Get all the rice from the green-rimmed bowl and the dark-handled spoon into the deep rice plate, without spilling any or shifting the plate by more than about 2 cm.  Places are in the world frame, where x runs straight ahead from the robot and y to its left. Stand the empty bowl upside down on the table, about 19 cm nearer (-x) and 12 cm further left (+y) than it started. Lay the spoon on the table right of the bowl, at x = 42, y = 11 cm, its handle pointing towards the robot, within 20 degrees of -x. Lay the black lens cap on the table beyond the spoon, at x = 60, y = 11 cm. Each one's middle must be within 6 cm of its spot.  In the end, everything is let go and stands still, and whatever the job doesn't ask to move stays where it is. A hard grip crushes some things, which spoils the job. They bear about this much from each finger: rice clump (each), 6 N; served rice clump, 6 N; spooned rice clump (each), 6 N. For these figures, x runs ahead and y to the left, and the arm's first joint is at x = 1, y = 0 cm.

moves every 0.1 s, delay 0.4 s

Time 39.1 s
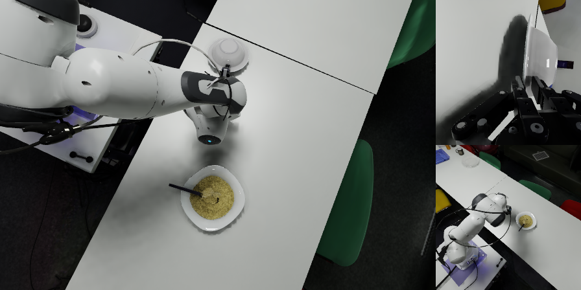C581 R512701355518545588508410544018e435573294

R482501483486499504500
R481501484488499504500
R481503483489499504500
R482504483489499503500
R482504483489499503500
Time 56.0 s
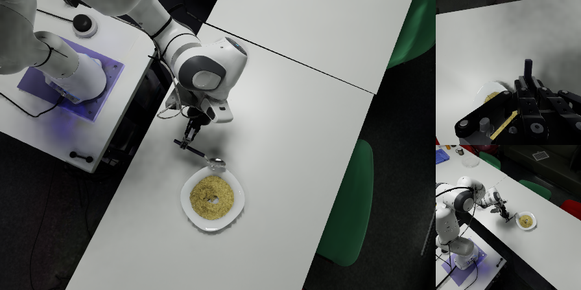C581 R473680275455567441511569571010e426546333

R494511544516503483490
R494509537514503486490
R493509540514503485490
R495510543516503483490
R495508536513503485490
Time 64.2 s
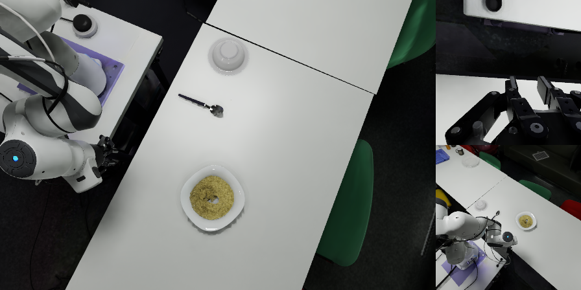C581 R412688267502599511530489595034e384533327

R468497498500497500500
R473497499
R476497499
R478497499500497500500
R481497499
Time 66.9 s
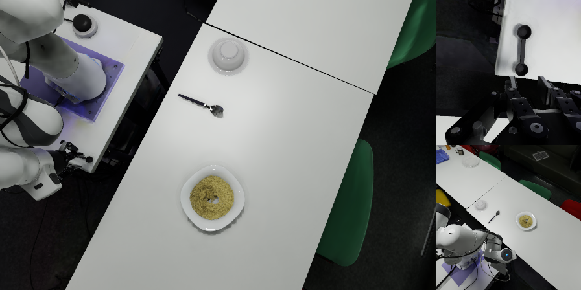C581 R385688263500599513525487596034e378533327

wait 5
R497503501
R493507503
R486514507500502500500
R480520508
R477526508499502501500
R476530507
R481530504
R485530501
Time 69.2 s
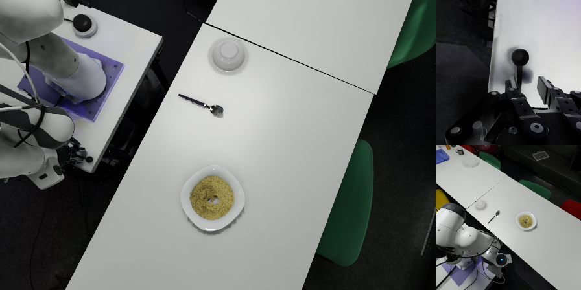C581 R379700270501599514528487595034e383536314

R495507494499500501466
R494507494499500501466
R495506495500500501470
R496505497500500501481
R498503498500500500491
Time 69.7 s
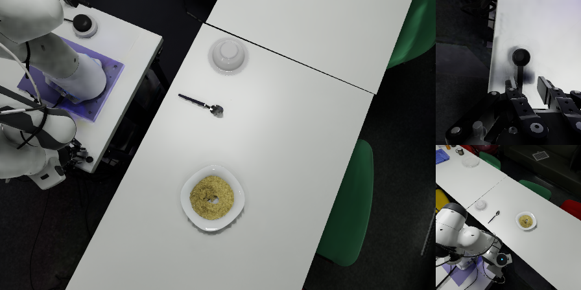C581 R379701269501599514527487595032e384536312

R499502500500500500494
R499502500500500500494
R499502501500500501494
R499502501
R499502501
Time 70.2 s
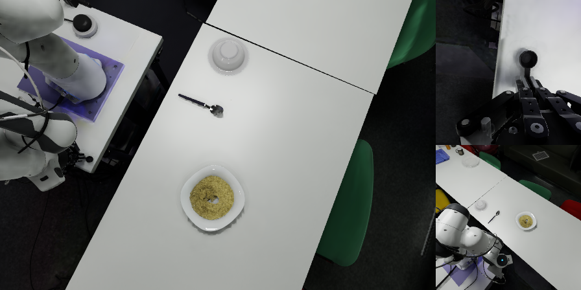C581 R378702268500599513528488595006e385537310

R499502501
R499502501
R500495500
R501487498
R504467496
R510448495
R512451497
R512462500499502497494
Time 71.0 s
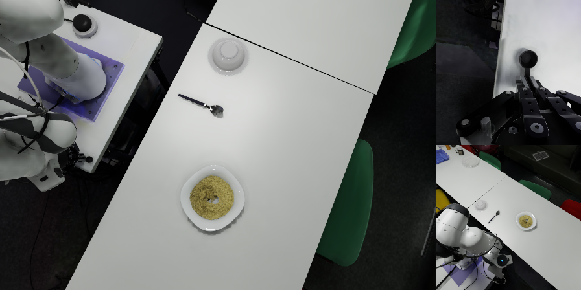C581 R378702268501599513527488595006e385537310

R509477506500502497494
R507489510
R505494511
R505496510
R505495508
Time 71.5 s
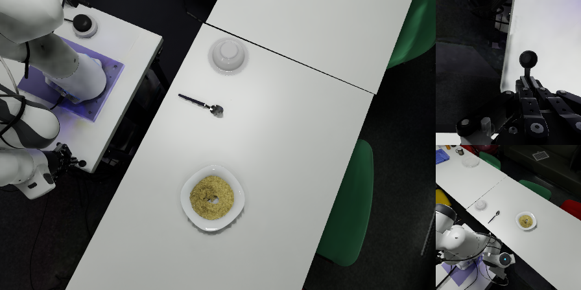C581 R378692263499599513526488596006e378533323

R504495505
R503496502
R501498500
hold
hold
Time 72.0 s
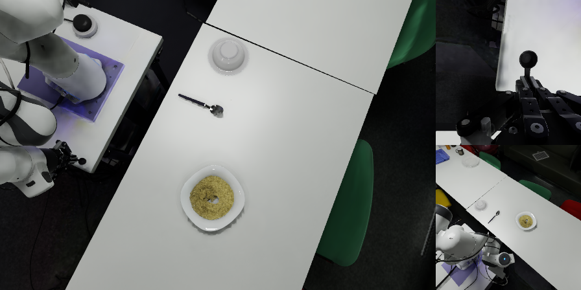C581 R379690265500599514527487595006e377533326

hold
hold
hold
hold
hold
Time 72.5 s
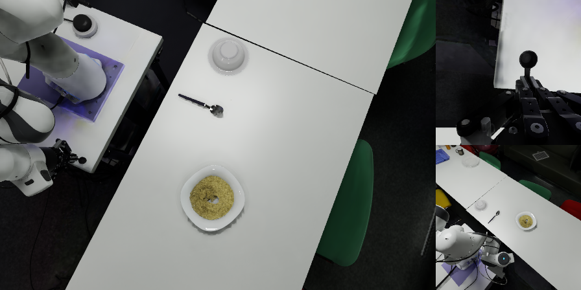C581 R380689266501599513528487595006e375533329

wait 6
R500500498
hold
hold
hold
hold
R506499500
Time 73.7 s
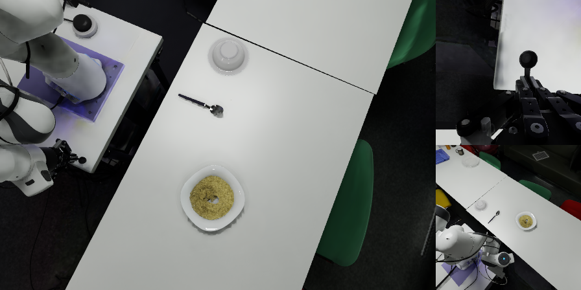C581 R379689266501599514528487595006e376533328

R512499499
R526498499499498500494
R538497498
R536497499
R540496499500499499494
R542496499
R546496499500499499494
R535497500
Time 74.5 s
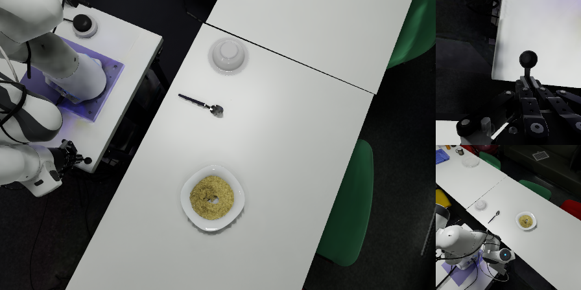C581 R384689265499599513525487596006e377533328

R535498501501500500494
R537498501502500500494
R544497501502499500494
R534498502
R536499504
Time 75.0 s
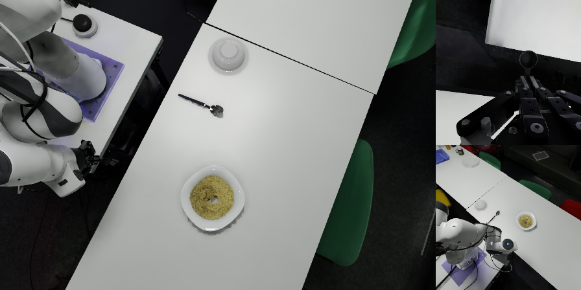C581 R401688264499599511521489597006e381533327

R538500505502500500494
R544500506
R548500508502499500494
R549501509502499500494
R548502510502499501494
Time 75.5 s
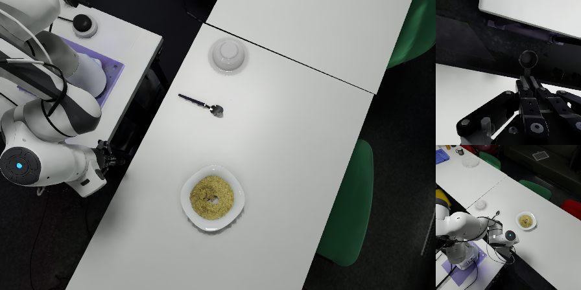C581 R415687264499599511518489598006e385533326

R547504512502499501494
R547505514503499500494
R547505515503499500494
R533504511
R532505511502500501494
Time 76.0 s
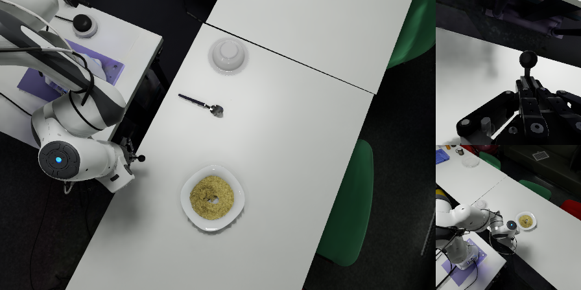C581 R431686266499599511515490598006e390534324

R534505513502500501494
R540506517502499500494
R532505514
R534505515
R535506515502500500494
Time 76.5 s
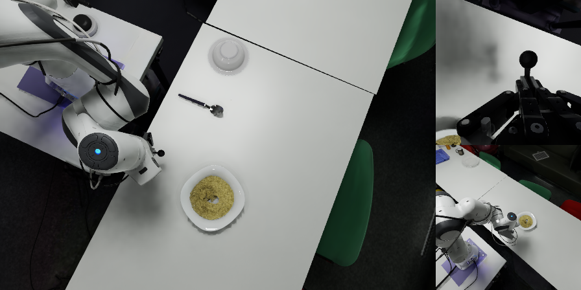C581 R448688271498599511511489599006e398536322

R541506517502499500494
R532505514
R534506514
R536506515502500501494
R541506517502499501494
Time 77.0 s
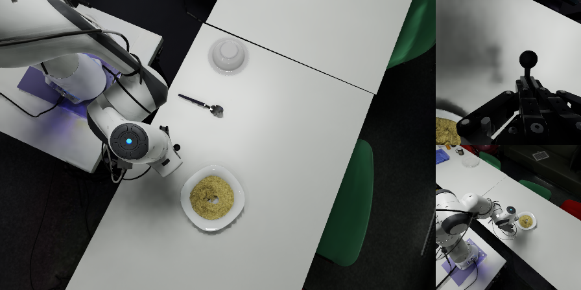C581 R459690276498599511508489599006e404538320

R532505514
R533506514
R534506514502499501494
R539506515
R530505512
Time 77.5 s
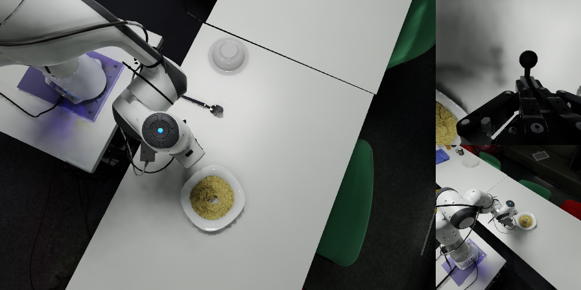C581 R475692282498599511504489599006e411541319

R532506512501499502494
R534506513501498502494
R540506515501498502494
R531505512
R532506512501498502494
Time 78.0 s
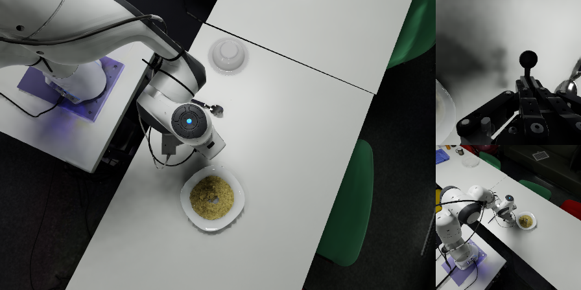C581 R488693288498599512502488599006e418544318

R534506512
R540506514500498502494
R531505511
R533506512500498501494
R535507512
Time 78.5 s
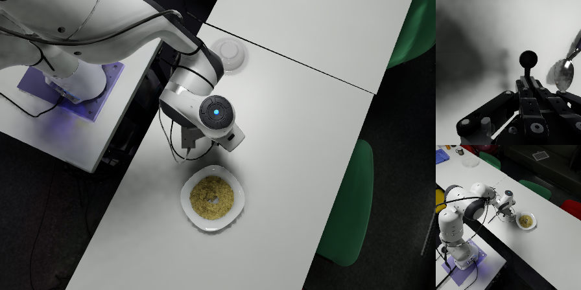C581 R501695293498599512498488599006e425549318

R538507513501498502494
R539511513
R538514513501499502494
R530518509
R522521506
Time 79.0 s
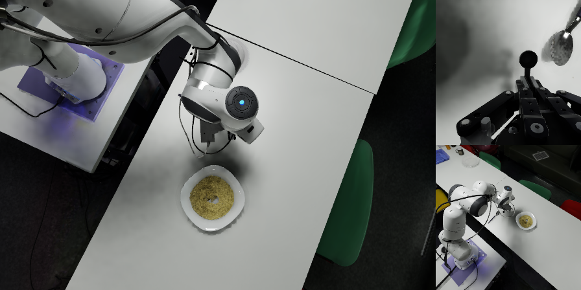C581 R514697298498599512495488599006e432554318

R514519503
R509516501
R506512499
R504508499
R503505499
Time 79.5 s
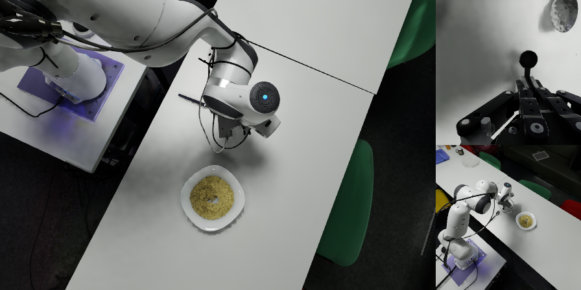C581 R525702303497599512493488599006e439561318

R502504499
R501502499
R501501500
R500501500500500501525
R500501500500500501525
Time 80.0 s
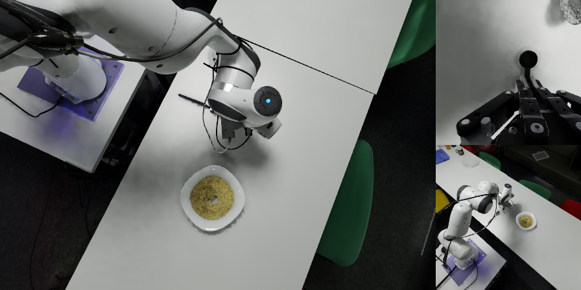C581 R527707303496599513493487599006e443566317

R500501500500501501523
R500500500500501500513
hold
hold
hold
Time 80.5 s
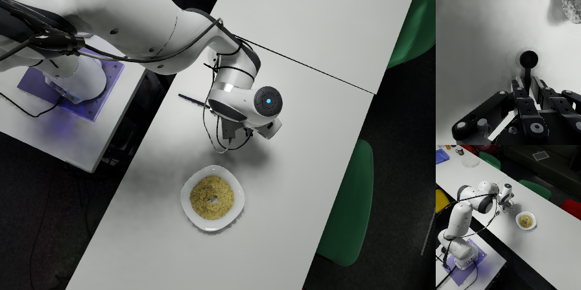C581 R527708303496599513493487599023e443566317

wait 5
R499494500500500500522
R499490500500500500522
R499476500500500500540
R499463500500500501540
R497449500500500501534
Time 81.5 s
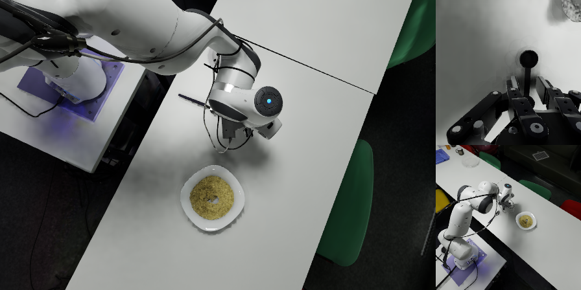C581 R527708303496599513493487599033e443566317

R496439501500500501524
R495434501500500501515
R493434502500500501505
R491454503
R491474503
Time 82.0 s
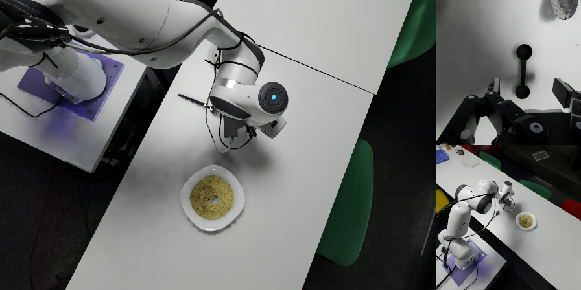C581 R529699302496599512494487599078e440562317

R491491503
R491501503
R492502503
R493501503
R495500503
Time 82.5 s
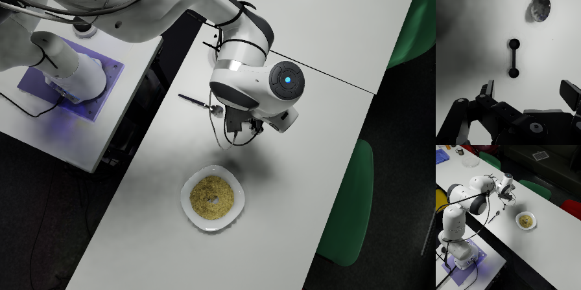C581 R529680302496599512494488599088e432554320

R497498502
R498497501
R499497500
R500498500
hold
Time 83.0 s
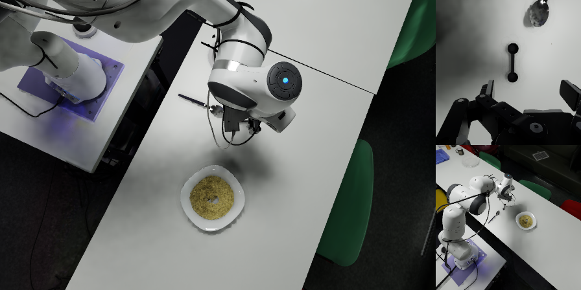C581 R527681303495599512494487599088e432553320

hold
hold
hold
hold
hold
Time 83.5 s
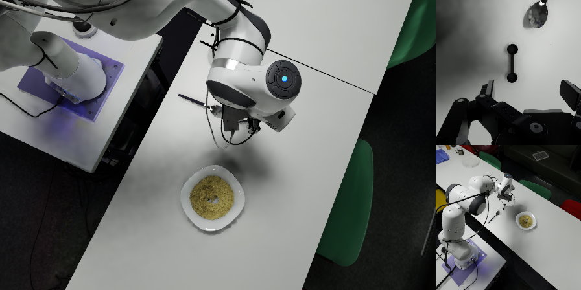C581 R527680303495599512494488599088e431553320

hold
hold
hold
hold
hold
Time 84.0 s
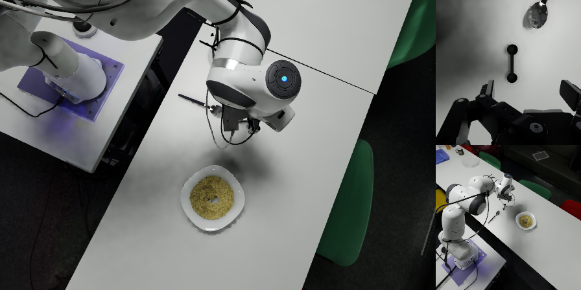C581 R527680303495599512494487599088e431553320

hold
hold
hold
hold
hold
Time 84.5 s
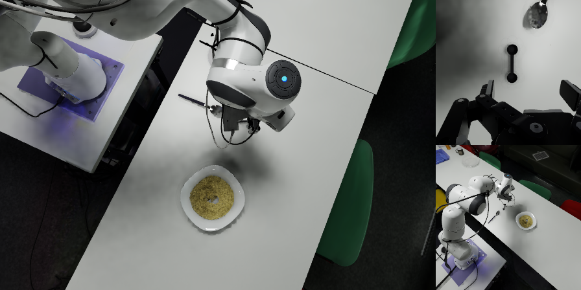C581 R527680303495599512494487599088e431553320

done
